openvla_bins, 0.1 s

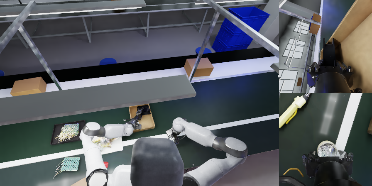R 284 414 1242, -1 63 77, -46 -69 56, 88. L 36 176 1418, 46 -46 76, 8 87 48, 38. Camera 1257, 1 -63 -78

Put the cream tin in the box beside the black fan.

128 128 129 128 127 128 136 128 129 129 116 129 126 150
